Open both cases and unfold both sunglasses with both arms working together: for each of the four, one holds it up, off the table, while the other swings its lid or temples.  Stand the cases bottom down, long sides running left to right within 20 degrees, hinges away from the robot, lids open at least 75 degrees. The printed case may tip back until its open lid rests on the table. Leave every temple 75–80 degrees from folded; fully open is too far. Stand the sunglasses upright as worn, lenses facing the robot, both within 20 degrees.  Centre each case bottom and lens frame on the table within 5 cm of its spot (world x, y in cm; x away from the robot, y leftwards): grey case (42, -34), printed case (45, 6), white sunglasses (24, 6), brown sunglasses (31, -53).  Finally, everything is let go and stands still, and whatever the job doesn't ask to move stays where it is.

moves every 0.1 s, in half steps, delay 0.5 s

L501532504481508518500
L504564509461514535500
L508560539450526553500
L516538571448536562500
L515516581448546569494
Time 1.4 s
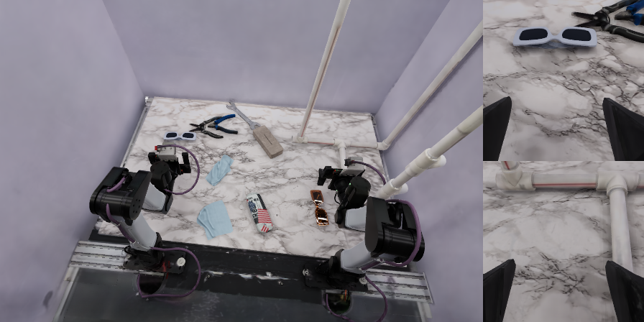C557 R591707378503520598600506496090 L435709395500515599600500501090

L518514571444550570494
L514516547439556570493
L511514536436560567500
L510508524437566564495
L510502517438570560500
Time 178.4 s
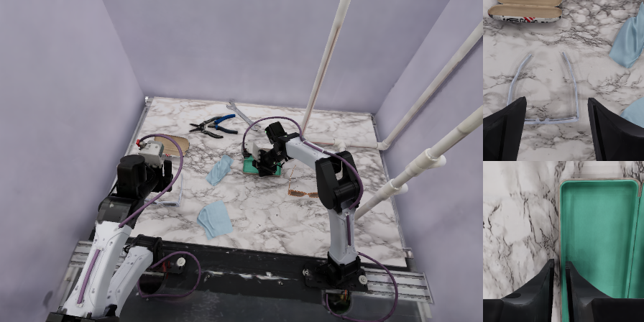C557 R519725380445584505512502599021 L436681358512553584599501486061

R615340480516570500506
R645354455516584502511
R652374444517592505507
R651400425518600509511
R646414422523604515507
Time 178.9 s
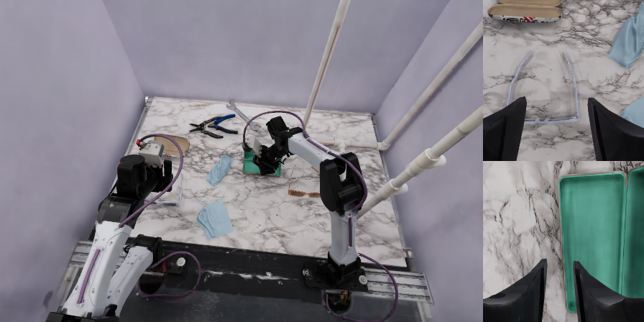C557 R521715380447584510520501598028 L436681358512553584599501486061

R644430413530612521511
R643440409536616527507
R634464404542612530511
R626482404545608533507
R596498429540586528507
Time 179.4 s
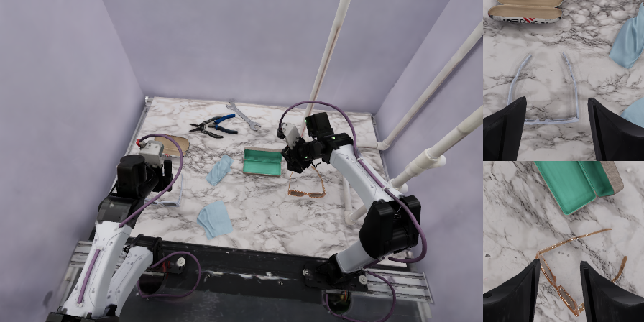C557 R550687368462580547569491572045 L436681358512552584599501486061

R571504451533566522500
R541498486523542515500
R526502505512524508500
R515496514509514505500
R512494516508510500500
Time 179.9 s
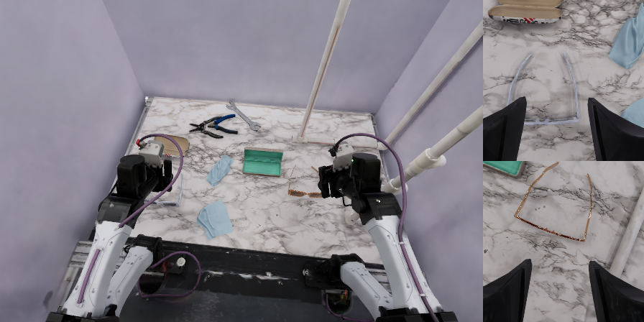C557 R573680348490563577598493519057 L436681358512552585599501486061

R512494516508508500500
R511496513506508500500
R509496513506504500500
R506496510
R503498505
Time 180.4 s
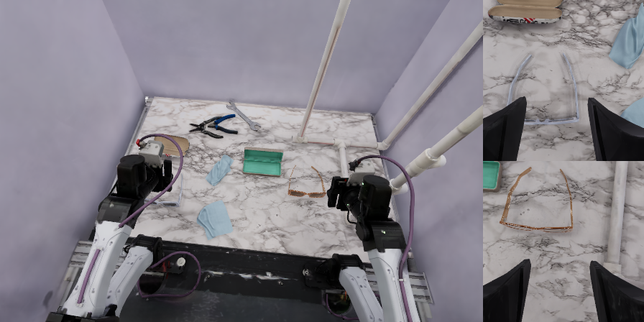C557 R580681342502555584600500498059 L436681358512552585599501486061

R499500502
hold
hold
hold
hold
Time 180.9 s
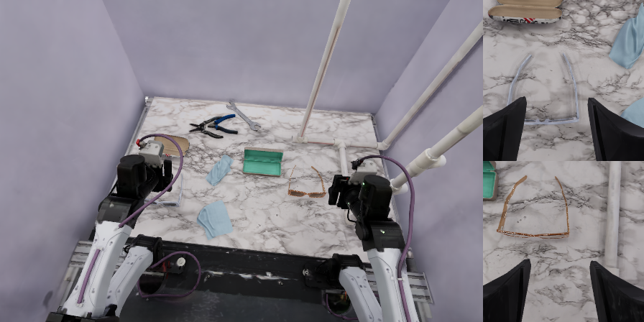C557 R581680344504552585600501495059 L436681358512552585599501486061

hold
hold
hold
hold
hold
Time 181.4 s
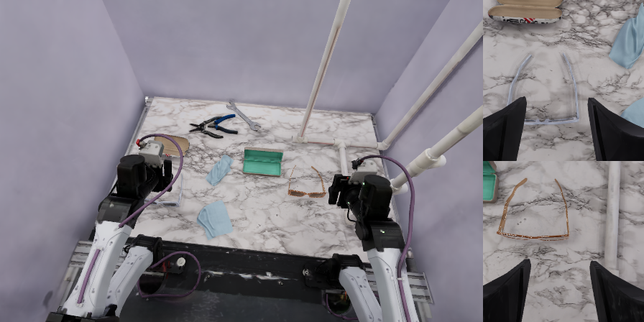C557 R581680344504552586600501495059 L436681358512552585599501486061

hold
hold
hold
hold
hold
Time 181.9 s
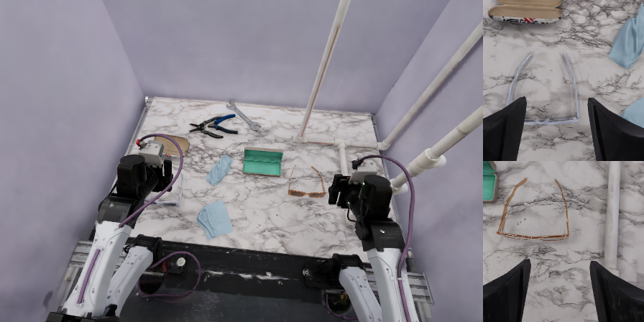C557 R581680344504552586600501495059 L436681358512552585599501486061

done
